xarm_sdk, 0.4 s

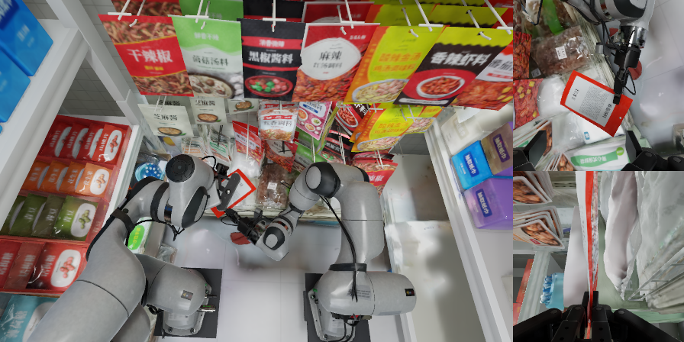R 353 185 106, 58 82 1, 1 1 -100, 6. L 327 161 411, 27 -13 -95, -87 40 -30, 90. Camera -37 23 1277, 45 1 -89, 4 -100 1
right.set_servo_cartesian([352.8, 185.0, 105.7, -89.4, 0.0, -35.3])
right.set_gripper_position(53)
left.set_servo_cartesian([326.7, 161.0, 410.9, -162.7, -0.2, -114.9])
left.set_gripper_position(850)

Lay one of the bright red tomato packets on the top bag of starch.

right.set_servo_cartesian([351.2, 183.4, 94.7, -90.9, 0.1, -35.8])
right.set_gripper_position(1)
left.set_servo_cartesian([327.0, 160.9, 410.9, -162.6, -0.3, -114.9])
